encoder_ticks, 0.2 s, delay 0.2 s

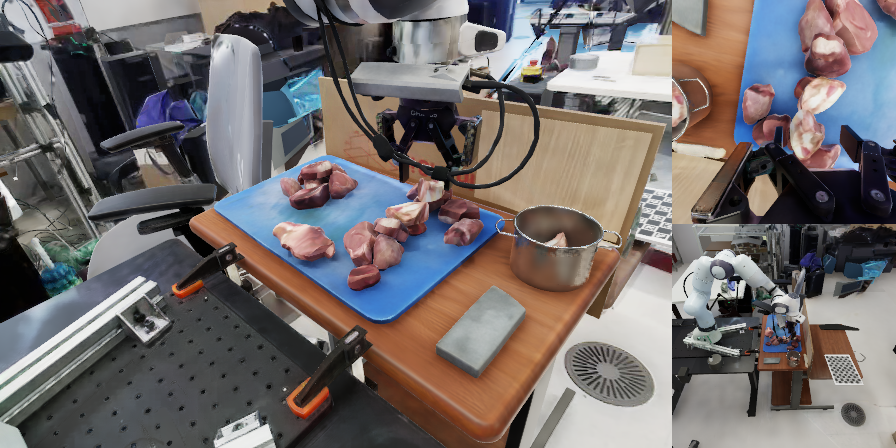R joints -2 28 -1 -114 -1 142 -17, 602 -26 80, -3 0 -100, -26 97 1, 65. Camera 169 -349 358, 52 66 -54, 73 -67 -11
2027,2370,2041,747,2040,3665,1856,65

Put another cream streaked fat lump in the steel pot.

2026,2398,2041,754,2041,3703,1855,66
